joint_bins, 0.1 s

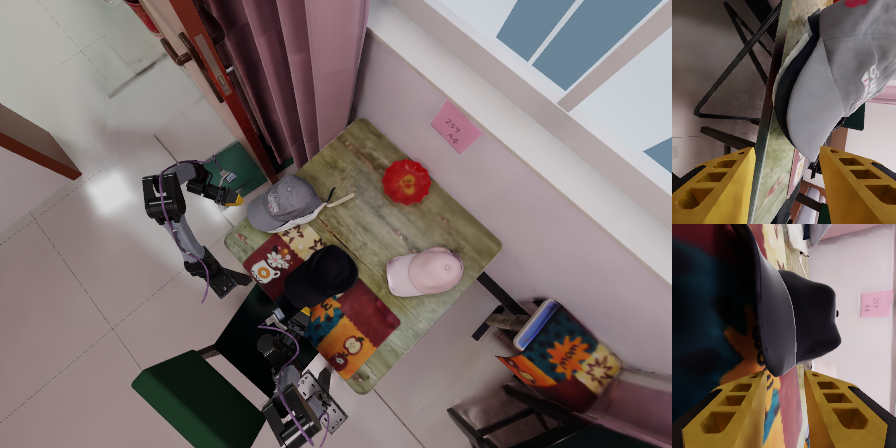R joints 84 96 17 43 60 -46, 171 -47 61, 90 32 -30, 34 -9 94, 27. L joints 55 123 69 -74 56 45, 257 440 49, 49 -75 -44, 20 -39 90, 50. Camera 275 -113 1256, 16 18 -97, 73 -68 -1

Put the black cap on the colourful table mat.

132 126 129 118 131 135 76 128 128 128 129 127 127 136
